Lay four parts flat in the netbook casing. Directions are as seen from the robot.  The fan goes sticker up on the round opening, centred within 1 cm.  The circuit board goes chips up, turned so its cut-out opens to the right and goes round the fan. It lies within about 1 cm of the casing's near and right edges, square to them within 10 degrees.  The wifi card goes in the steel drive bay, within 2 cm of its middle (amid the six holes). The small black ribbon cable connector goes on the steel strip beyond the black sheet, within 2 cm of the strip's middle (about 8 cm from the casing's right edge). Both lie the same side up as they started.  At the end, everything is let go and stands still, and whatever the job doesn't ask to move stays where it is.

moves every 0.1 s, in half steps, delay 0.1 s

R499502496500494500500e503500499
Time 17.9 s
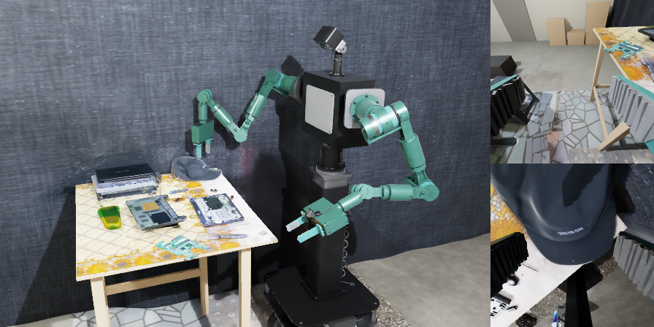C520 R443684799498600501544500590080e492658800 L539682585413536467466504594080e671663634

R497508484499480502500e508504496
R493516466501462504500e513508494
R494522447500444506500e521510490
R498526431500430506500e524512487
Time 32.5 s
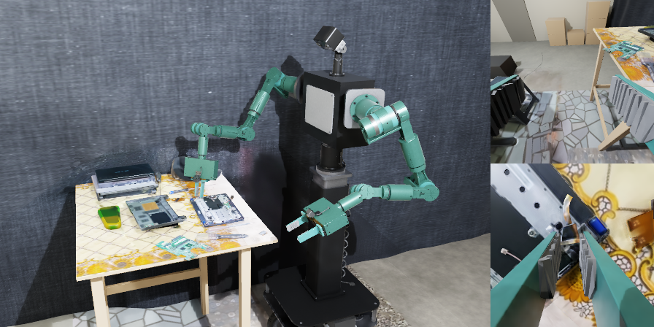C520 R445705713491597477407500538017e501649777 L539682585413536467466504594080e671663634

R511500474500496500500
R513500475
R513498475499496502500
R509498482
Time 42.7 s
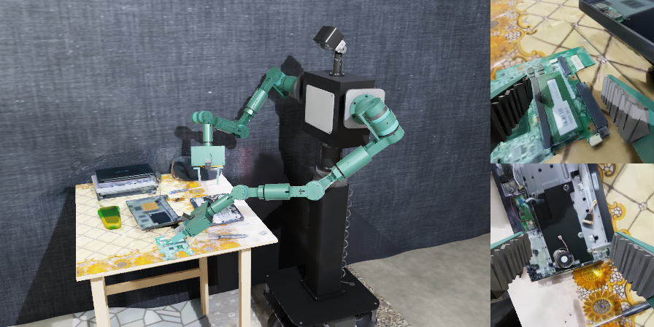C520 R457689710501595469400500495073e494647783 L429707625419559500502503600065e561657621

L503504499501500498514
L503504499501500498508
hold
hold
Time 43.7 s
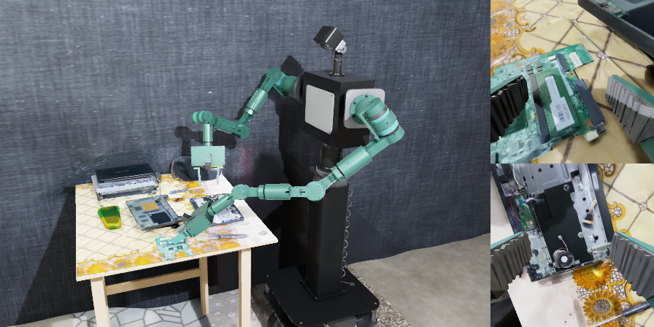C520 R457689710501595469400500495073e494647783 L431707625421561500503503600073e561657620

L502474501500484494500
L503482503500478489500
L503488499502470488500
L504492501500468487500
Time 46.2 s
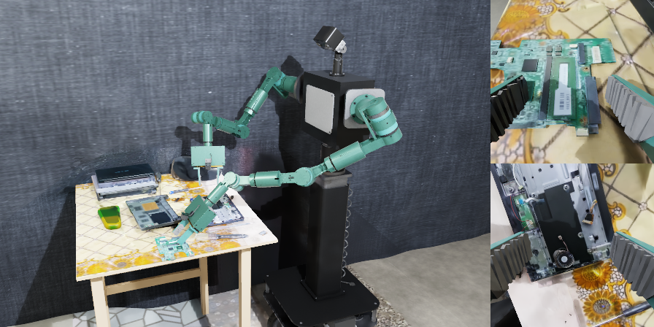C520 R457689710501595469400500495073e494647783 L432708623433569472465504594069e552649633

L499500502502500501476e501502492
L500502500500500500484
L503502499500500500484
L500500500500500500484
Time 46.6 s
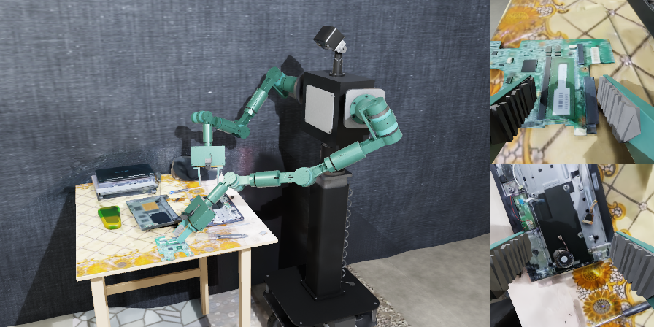C520 R457689710501595469400500495073e494647783 L432707624433569473466504594058e552648633

L502486501
L504470501
L512460502
L521452501
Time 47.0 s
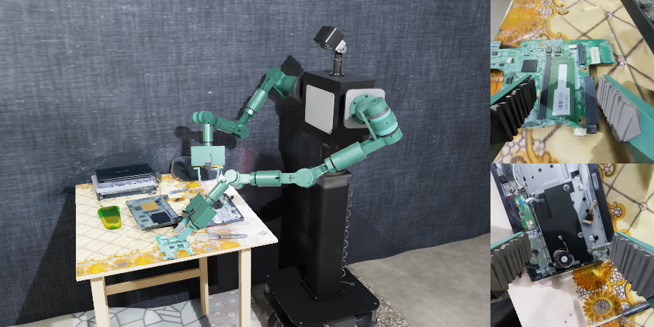C520 R457689710501595469400500495073e494647783 L433705624433569473465503594058e553650632

L525452503
L526454503
L524462504e510510474
L521468506e507506475
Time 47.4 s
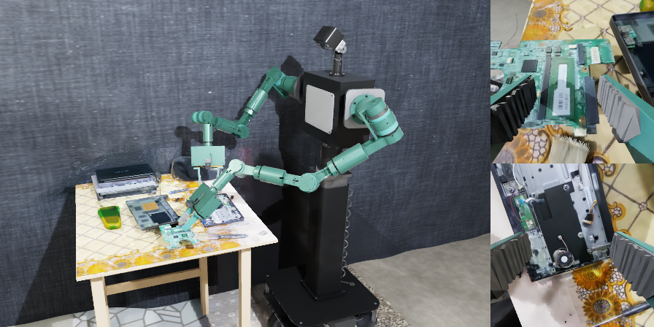C520 R457689710501595469400500495073e494647783 L439693624433569473464502593058e556653629

L511484504
L502498505
L501502504
L501500504
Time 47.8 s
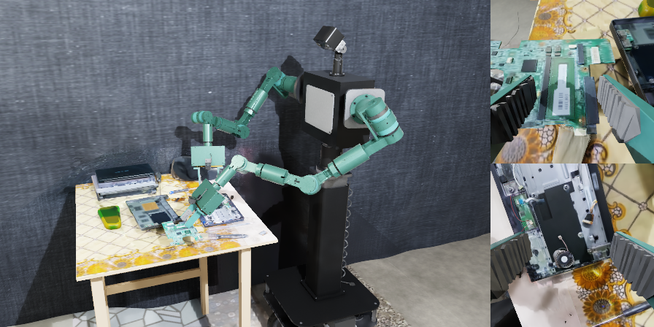C520 R457689710501595469400500495073e494647783 L440691624434570472464502593058e557654627

L501500504
L502502507
L501502504
hold
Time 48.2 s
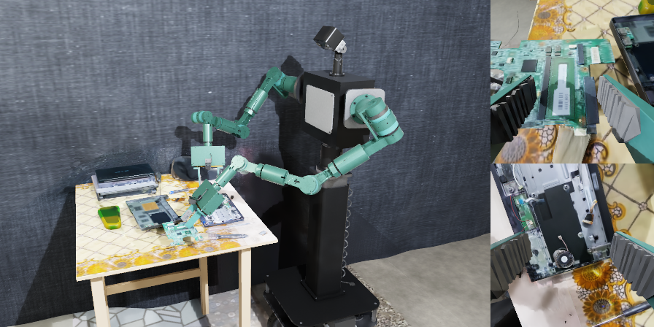C520 R457689710501595469400500495073e494647783 L441692624434570473464503593058e557654626

hold
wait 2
L510500514500510500490
L518500526500522500490
L526504535500530500490
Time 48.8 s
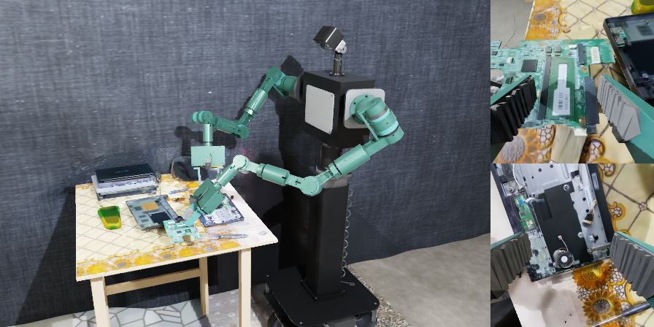C520 R457689710501595469400500495073e494647783 L441691627432569476470503595058e558655625

L530504541500536500490
L531504543500536500490
L532504541500536500490
L531504543500536500490
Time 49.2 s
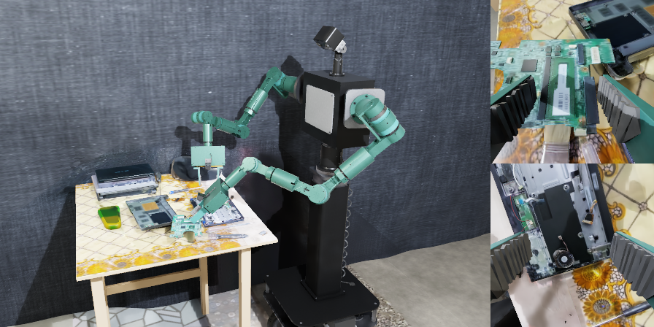C520 R457689710501595469400500495073e494647783 L447691636428569495496503600058e565661619

L531502543502536501490
L531502543502538501490
L532502541501536498490
L532502541501536498490
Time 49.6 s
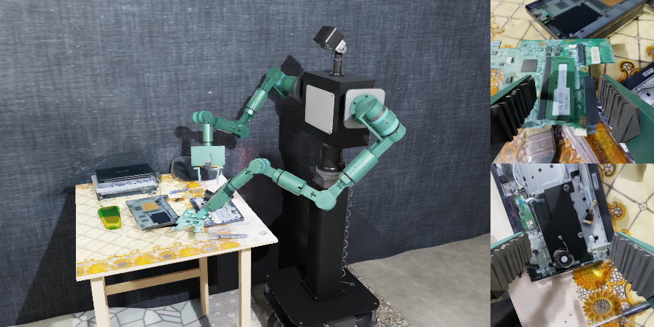C520 R457689710501595469400500495073e494647783 L454692645430569515524503597058e570663612

L531500543500536500490
L531500543500536500490
L531502543500538500490
L531502543500536500490
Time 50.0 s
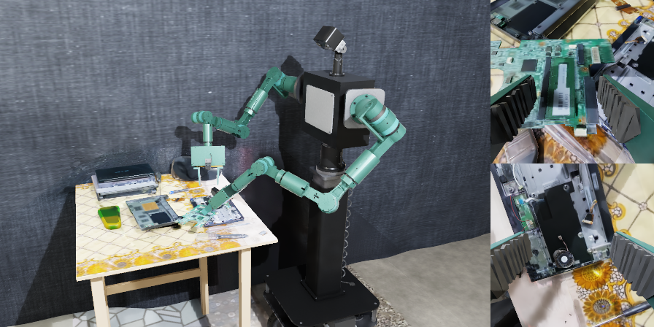C520 R457689710501595469400500495073e494647783 L461693654437570533549503587058e571662606

L531500543502536501490
L531500543502538501490
L531500543501536498490
L531502543501536498490
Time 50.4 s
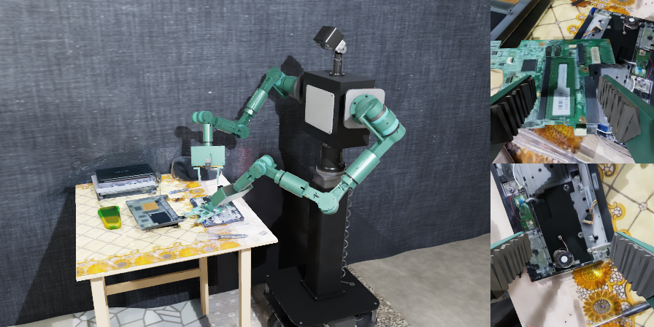C520 R457689710501595469400500495073e494647783 L468693664449570550572503570058e570660602

L529504543500536500490
L531512543500536500490
L532520546500536500490
L531524543503536499490
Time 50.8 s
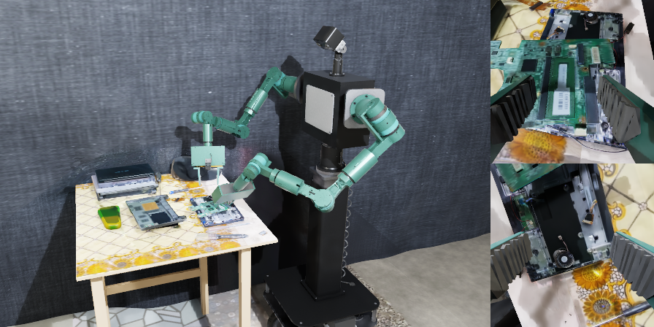C520 R457689710501595469400500495073e494647783 L474695673464570562588503548058e566657602

L529524543503534499490
L519526530500522500490
L511530517500514500490
L505524508500506500490
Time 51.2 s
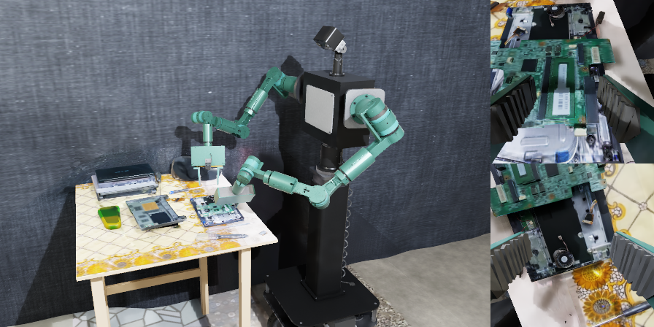C520 R457689710501595469400500495073e494647783 L480702680479570568596503527058e562655606

L501514504
L501506503
hold
L500502500500500500516
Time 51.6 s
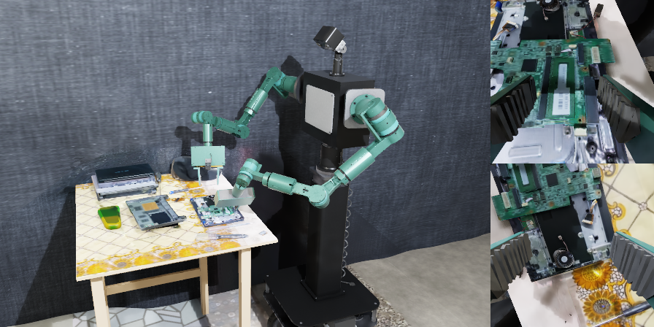C520 R457689710501595469400500495073e494647783 L480704681479570568596503527058e562655607

L500500500500500500516
L500500500500500500510
hold
hold
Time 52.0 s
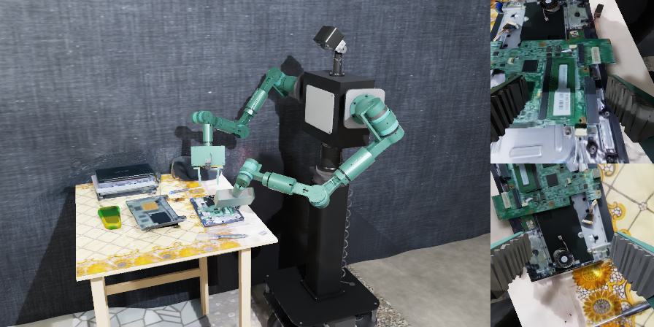C520 R457689710501595469400500495073e494647783 L480704681479570568596503527073e562655607

hold
L501488498
L501478498
L504466489500502500489
L506456477500500500489
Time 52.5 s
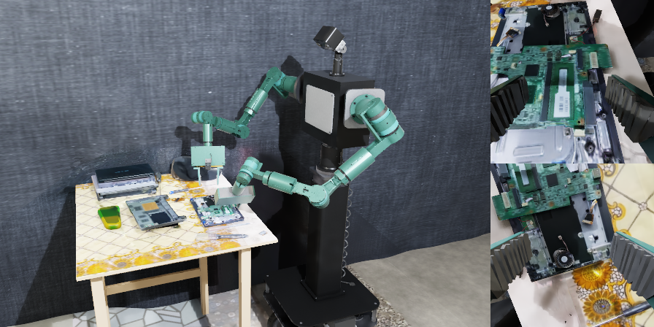C520 R457689710501595469400500495073e494647783 L480701681479570569596504526070e562655606

L506458472500500500483
L507466470500500500487
L502482482500500500493
L500496494
